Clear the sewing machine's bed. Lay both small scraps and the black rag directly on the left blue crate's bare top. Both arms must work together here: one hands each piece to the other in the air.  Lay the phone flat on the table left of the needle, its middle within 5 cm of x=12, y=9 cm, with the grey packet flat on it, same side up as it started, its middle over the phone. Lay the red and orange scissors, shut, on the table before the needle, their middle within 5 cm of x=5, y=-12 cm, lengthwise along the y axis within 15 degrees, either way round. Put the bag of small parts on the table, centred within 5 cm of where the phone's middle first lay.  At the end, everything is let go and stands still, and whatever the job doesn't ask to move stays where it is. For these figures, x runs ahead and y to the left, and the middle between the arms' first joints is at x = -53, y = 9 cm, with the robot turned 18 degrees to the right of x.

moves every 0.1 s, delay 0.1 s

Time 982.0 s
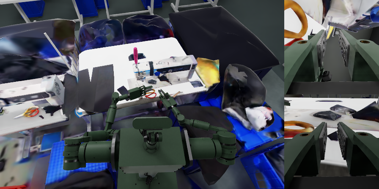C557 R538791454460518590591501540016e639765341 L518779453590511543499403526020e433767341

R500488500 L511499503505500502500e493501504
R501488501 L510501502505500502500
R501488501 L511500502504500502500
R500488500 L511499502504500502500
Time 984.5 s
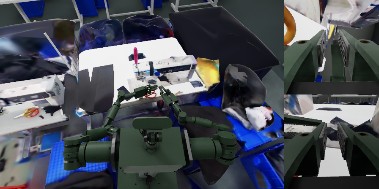C557 R538777454460518590591500540016e641761345 L531780456591511541503402519020e430762348

L511499505
L510500504
L509500504e498490511
L508500504e497490511
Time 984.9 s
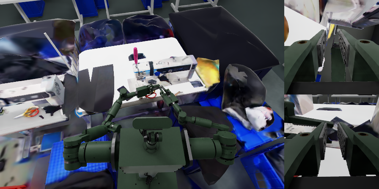C557 R538777454460518590591500540016e641761345 L535780458591510541502402520020e431757353

L507500503
L504499502500500500495
L501499501500500500495
L500500500500500500495
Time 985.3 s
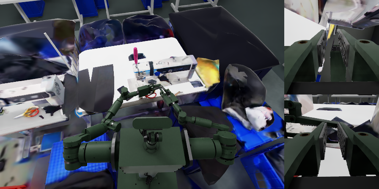C557 R538777454460518590591500540016e641761345 L538780459591511540502402521018e431754356

L500500500500500500495
L500500500500500500495
L500500500500500500495
L500500500500500500495
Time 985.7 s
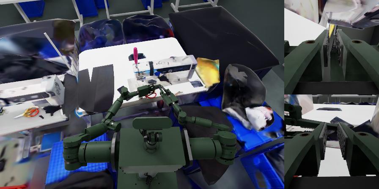C557 R538777454460518590591500540016e641761345 L538780459591511541502402521010e431754356

L500500500500500500495
L500500500500500500495
hold
hold
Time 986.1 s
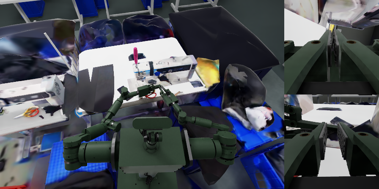C557 R538777454460518590591501540016e641761345 L538780459591511541502402521003e431754356

hold
L500500500500500500507
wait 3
R500500500500500500524
R500500500500500500524
R500500500500500500518
hold
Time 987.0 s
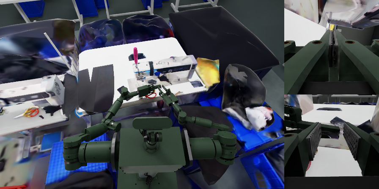C557 R538777454460518590591501540037e641761345 L538780459591511541502402521001e431754356

hold
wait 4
R501500497
R503500494
R504500491
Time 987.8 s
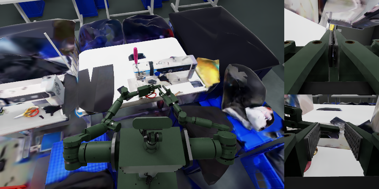C557 R538777453460518590591500540038e642761344 L538780459591511541502402521001e431754356

R504500489
R504501490
R504501492
R502500496
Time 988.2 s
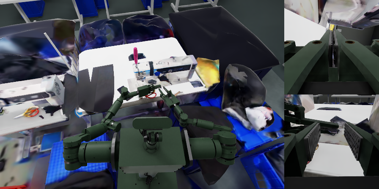C557 R540777449460518590591500540038e644762342 L538780459591511541502402521001e431754356

hold
hold
hold
L493499499
L486499499
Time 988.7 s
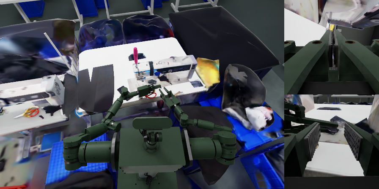C557 R540777449460518590591500540038e645762341 L537780459591510541502402521001e430755355

L473500494
L461499488
L452502482
L446501478
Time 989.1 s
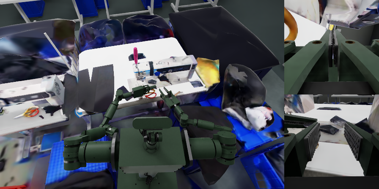C557 R540777449460518590591500540038e645762342 L524779455591510540502402521001e424765348

R501502506499501499500 L444501476
R502503511498502499500 L444501477
R505506523496503499500 L443500477
R507509533495505499500 L443501477
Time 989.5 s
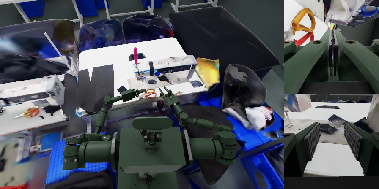C557 R541778453463521590592500538038e643761344 L499778444591510540502402520001e411777335

R508509543494507498505 L443499476
R510511548493508497505 L444500477
R509509543493507498505 L444501476501498502500e481509472
R507508538494506498500 L445501473502496504500e485510465
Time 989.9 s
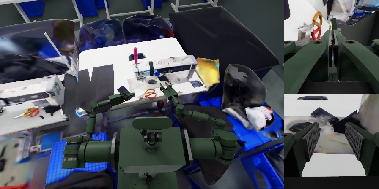C557 R545784471473532591596501528041e635757354 L475777433591511541503402520001e398782324

R504504526497504499500 L454504473503493505500
R502502515498502500500e488500505 L460505474504491506500
R501502507e493504500 L474505481503492505500
L485504488502495504500
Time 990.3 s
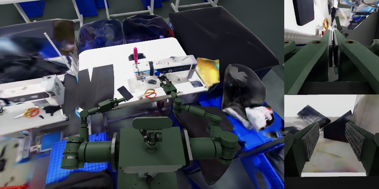C557 R547785481479537590597500523042e628754360 L456778422585515551508402515001e395785307

L489503491501496503500
L490503492501496503500
L484507485502494505500
L476511478503491507500
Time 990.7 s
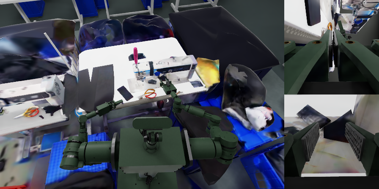C557 R547786481479537590597501523042e628754359 L451779418580519557513402513001e396786297

L471523469501489508500
L468532463499488509500e526491438
Re497505497 L471540462495489509500e528487445
Re497505497 L474545464492490507500
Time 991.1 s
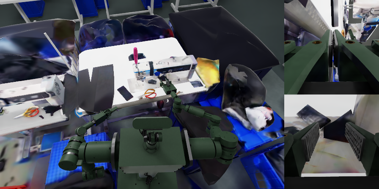C557 R547786481479537590597500523042e628754359 L438790404566528570524404516001e404784275

L474545464492492506500
L473545465492492506500
L469543467494493506500e514482470
L465541468494494506500
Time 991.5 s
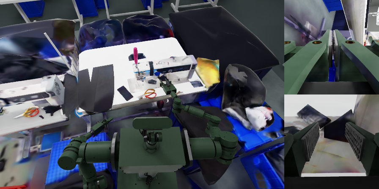C557 R547786481479537590597501523042e627755359 L426809389553542574530409530001e411776257

L461538473495494505500
L459536475496496504500
L455534477497497503500
L452532480498498503500
